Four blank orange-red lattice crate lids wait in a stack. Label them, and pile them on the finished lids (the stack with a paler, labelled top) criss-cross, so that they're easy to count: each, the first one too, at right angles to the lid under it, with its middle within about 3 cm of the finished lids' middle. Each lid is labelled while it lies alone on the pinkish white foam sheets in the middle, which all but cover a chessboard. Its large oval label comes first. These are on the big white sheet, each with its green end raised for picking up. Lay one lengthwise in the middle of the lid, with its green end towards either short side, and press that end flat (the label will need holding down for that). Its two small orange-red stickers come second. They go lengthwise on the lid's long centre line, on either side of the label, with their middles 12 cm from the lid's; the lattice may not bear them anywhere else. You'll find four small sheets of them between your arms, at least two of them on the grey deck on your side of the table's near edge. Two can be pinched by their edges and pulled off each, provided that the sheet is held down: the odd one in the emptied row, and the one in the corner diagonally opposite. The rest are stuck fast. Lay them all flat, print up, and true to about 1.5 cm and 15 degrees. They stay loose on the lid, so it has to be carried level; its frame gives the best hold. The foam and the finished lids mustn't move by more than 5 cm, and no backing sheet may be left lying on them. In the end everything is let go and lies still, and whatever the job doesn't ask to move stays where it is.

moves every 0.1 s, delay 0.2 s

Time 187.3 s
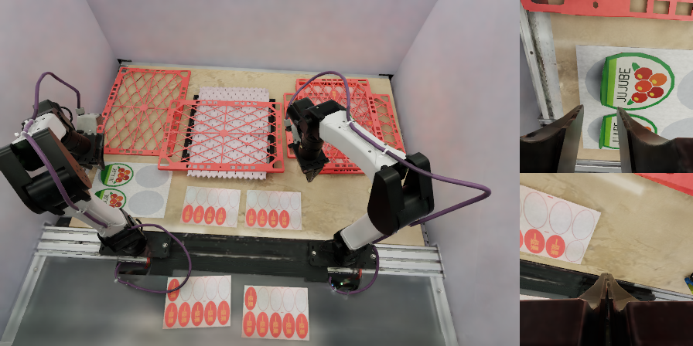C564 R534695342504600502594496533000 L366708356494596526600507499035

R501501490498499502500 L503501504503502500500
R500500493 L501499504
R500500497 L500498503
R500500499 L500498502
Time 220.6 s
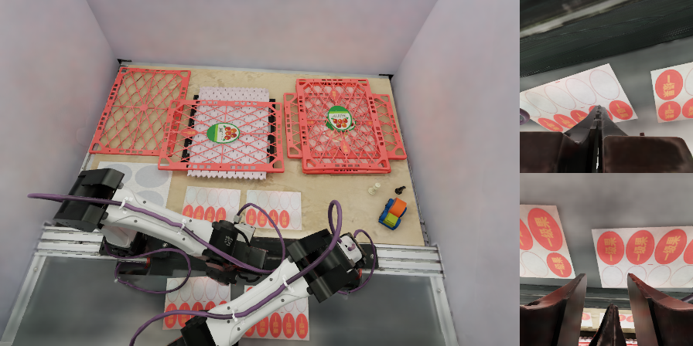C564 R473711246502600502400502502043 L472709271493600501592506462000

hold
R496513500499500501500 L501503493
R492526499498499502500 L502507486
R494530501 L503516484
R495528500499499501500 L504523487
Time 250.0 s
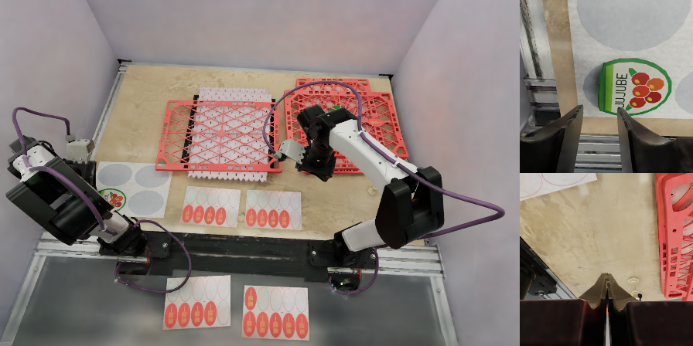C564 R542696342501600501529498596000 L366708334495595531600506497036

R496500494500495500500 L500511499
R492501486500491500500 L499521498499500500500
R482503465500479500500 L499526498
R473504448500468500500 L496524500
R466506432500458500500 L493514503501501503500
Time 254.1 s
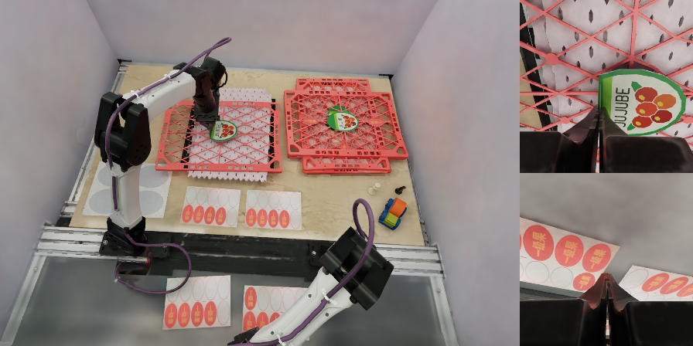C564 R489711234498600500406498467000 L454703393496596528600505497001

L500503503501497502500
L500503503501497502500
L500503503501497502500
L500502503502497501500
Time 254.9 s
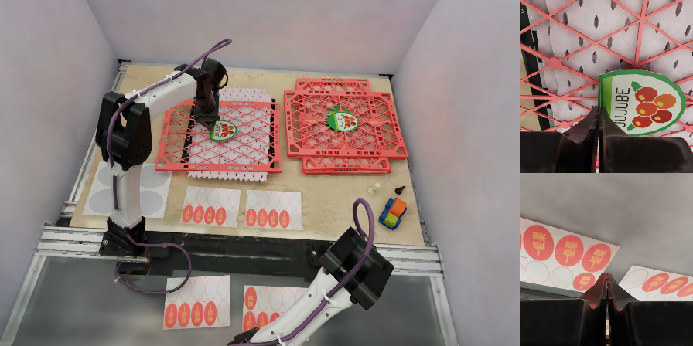C564 R489711234498600500406498467000 L454704394493596529600507501001

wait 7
L500504499
L500510499
L500510499499500500514
L500509499499500500505
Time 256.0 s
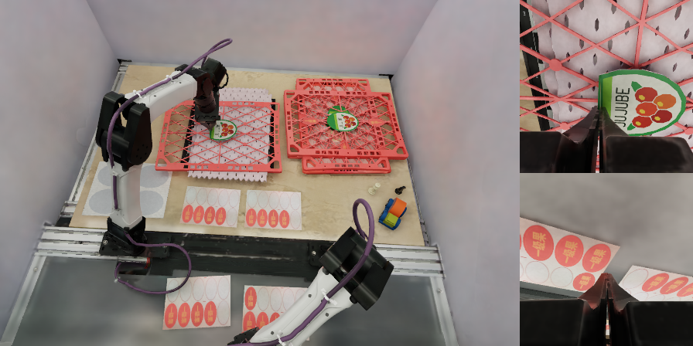C564 R489711234498600500406498467000 L454705394493595529600507501001

L501505500500500499512
L500505500500500499505
L500500499499500500529
L500493499499500500521
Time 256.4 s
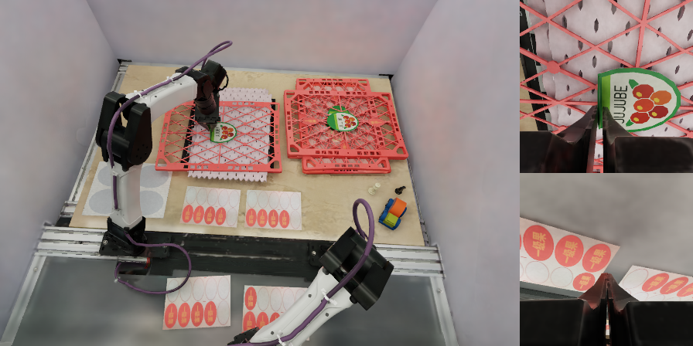C564 R489711234498600500406498467000 L454707394493595529600507501016

L500478499499500500524
L500464500499500500511
L497460501499500500507
L493465499498500501500
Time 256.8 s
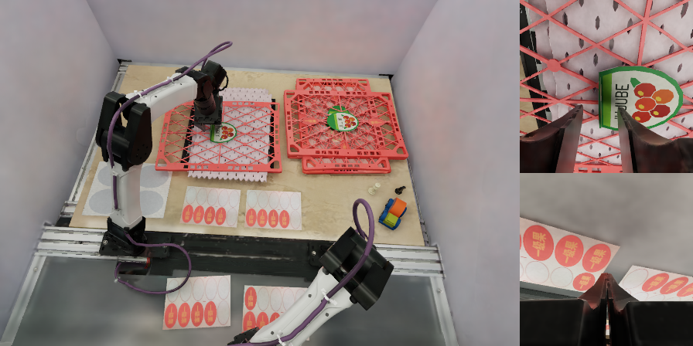C564 R489711234498600500406498467000 L454703394493595529600507501043

L468483493489499508500
L447495491482498514500
L479502494483498514500
L519507491485499512500
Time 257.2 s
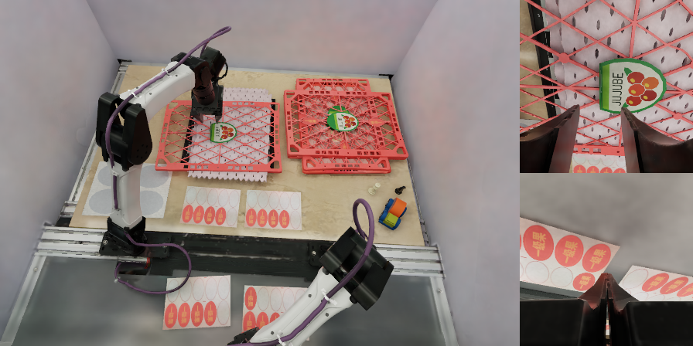C564 R489711234498600500406498467000 L449695397489596525599511503044

L551506487489501508500
L565502482492502504500
L538502481493499504500
L508504486493496504500
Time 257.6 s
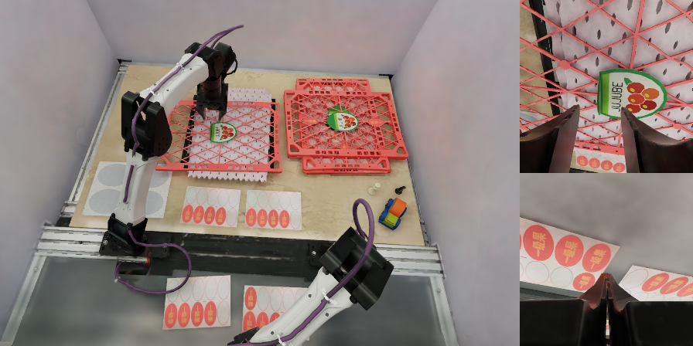C564 R489711234498600500406498467000 L464698397484597520599517498044

L486504491493494505500
L484502495495494504500
L488500498497496503500
L491499498498497502500
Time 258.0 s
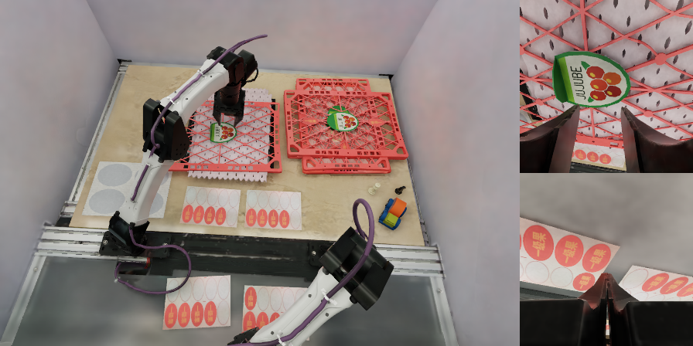C564 R489711234498600500406498467000 L468699394482597516598519498044

L491499498498498502500
L492499498498498502500
L492499499499498502500
L494500500
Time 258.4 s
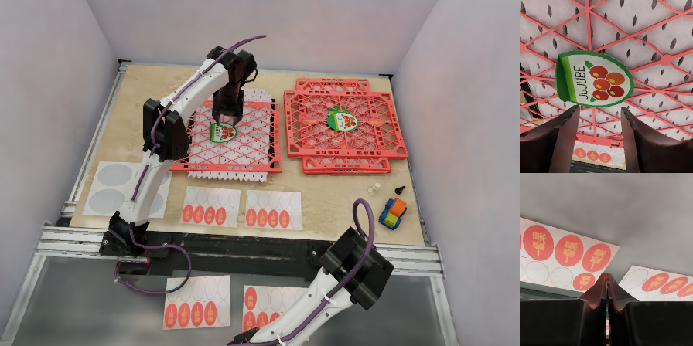C564 R489711234498600500406498467000 L467699394480597515598520499044

L497500500
hold
hold
hold
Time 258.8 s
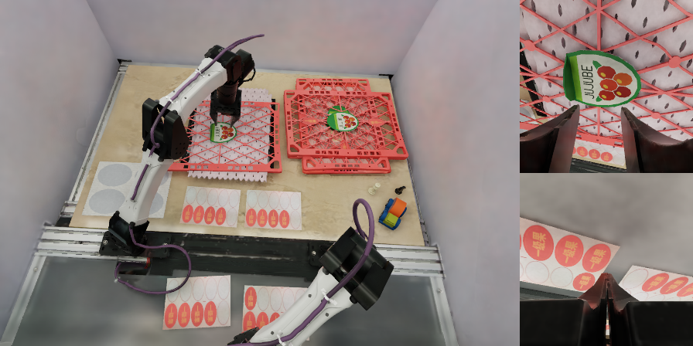C564 R489711234498600500406498467000 L465698394479597514598521501044

L499510501499499500500
L496519501498498500500
L496526500
L496530500
L501523503501500500500
L504518505503500500500
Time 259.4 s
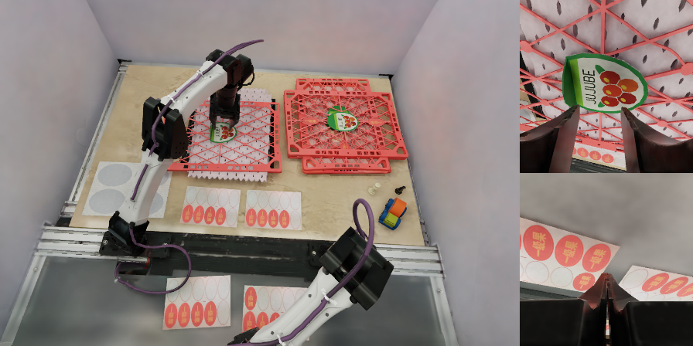C564 R489711234498600500406498467000 L463705392476597509597524501044

L505513506504500499500
L504515506504500499500
L504515506504500499500
L503516505503500500500
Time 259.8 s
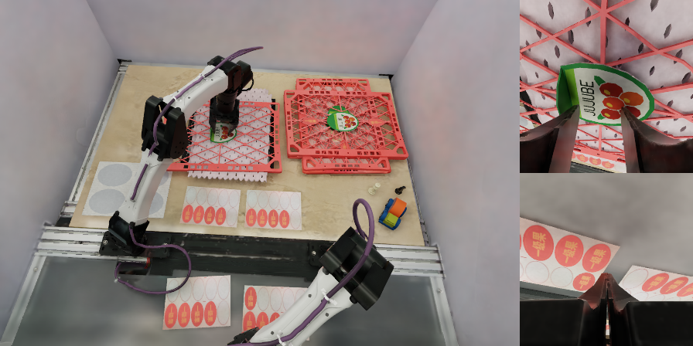C564 R489711234498600500406498467000 L463708392476597509597524501044

L500515505503500500517
L497515505503500500517
L495516505503500497524
L498517505502501493513
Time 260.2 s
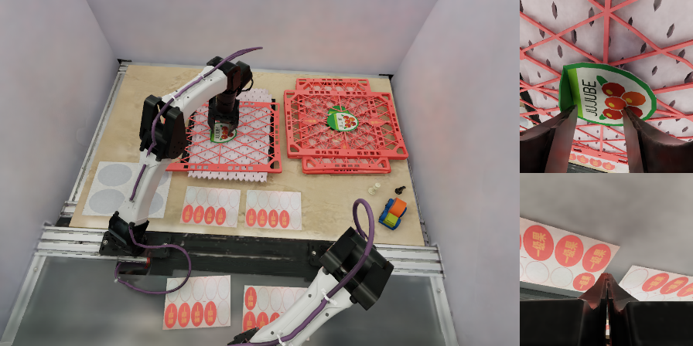C564 R489711234498600500406498467000 L461707392474596510597526502059

L499519505502502489512
L503521506502503486505
L503522506502503486500
L504522506502503486500
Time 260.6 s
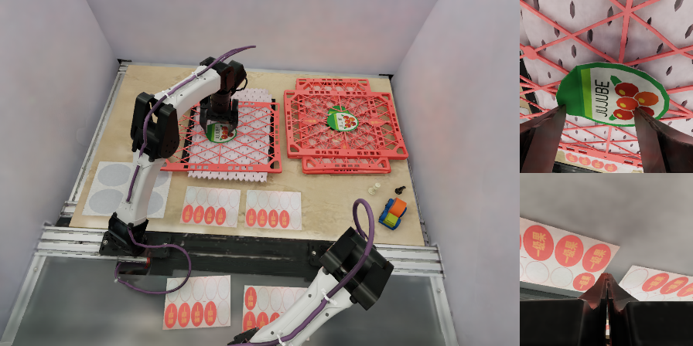C564 R489711234498600500406498467000 L459708392480597511598519504074

L504520506502503487500
L504518506502504488500
L503516506502504491507
L502514506502504494507
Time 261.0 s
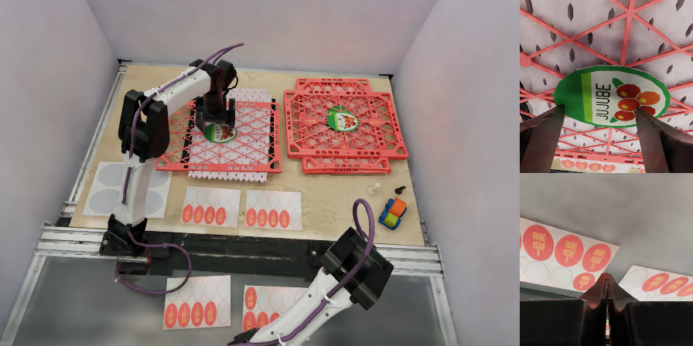C564 R489711234498600500406498467000 L459709392494599511600506504076

L502511506502503497506
L500508505502503499500
L500498505502503502500
L500487505501503505500
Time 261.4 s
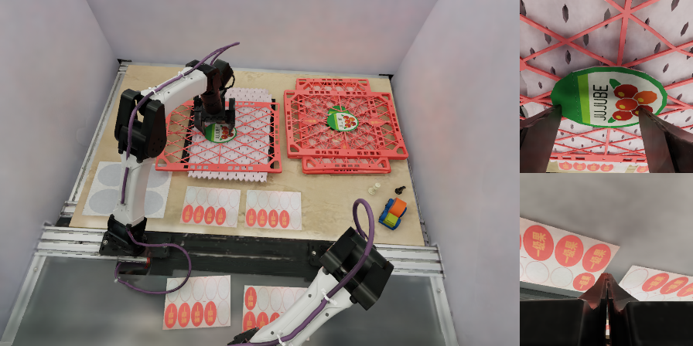C564 R489711234498600500406498467000 L459709392496599511600504504082

L500475505501503505500
L501465501501503503500
L505469472498503502500
L512478445496503502500
L520486418495503501462
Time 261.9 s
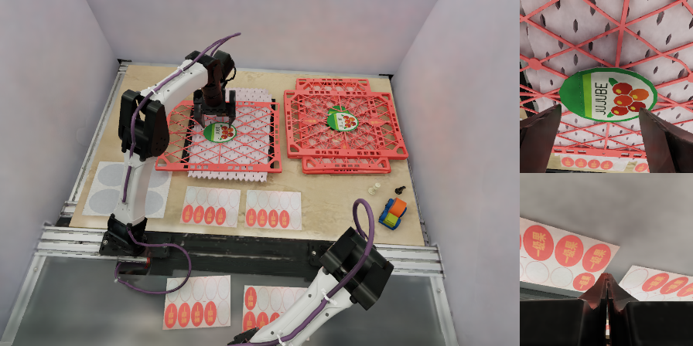C564 R489711234498600500406498467000 L459702396493599514600507504082

L528483408498502499462
L531483409501501496474
L531487416503499495500
L530494417502497495500
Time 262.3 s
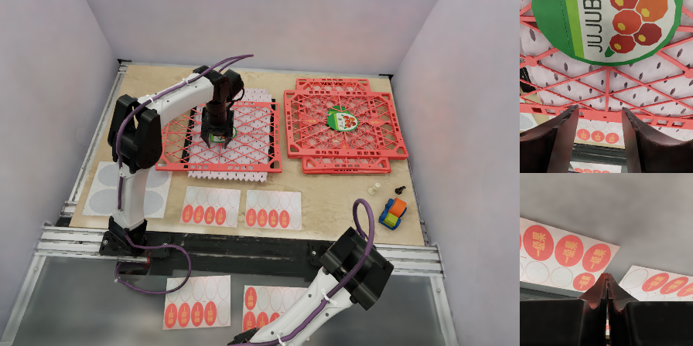C564 R489711234498600500406498467000 L463701367487599505599513498044

L530498416501496495500
L530499414500496495500
L529498413500495495500
L529497412499495495500
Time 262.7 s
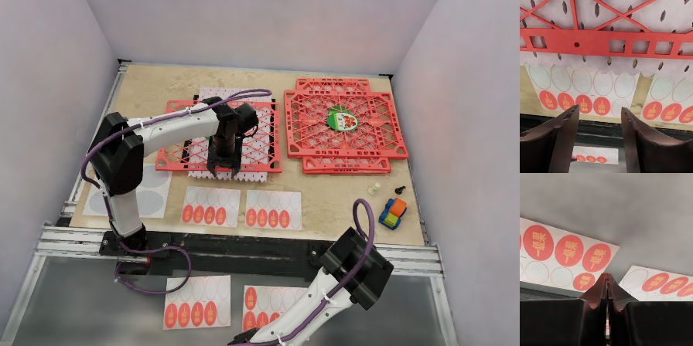C564 R489711234498600500406498467000 L470700339487599505599513496044

L528498411498494495500
L526499410496493496500
L524500408495493496500
L523500407495493497500
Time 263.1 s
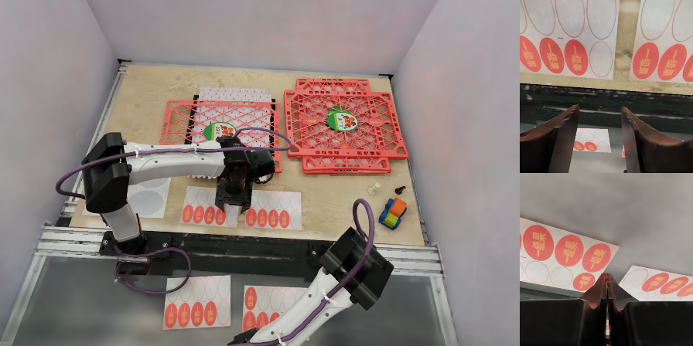C564 R489711234498600500406498467000 L479701312488599507599512494044

L523501407494493497500
L524502407494492498500
L526502409493492499500
L522511425494492500500
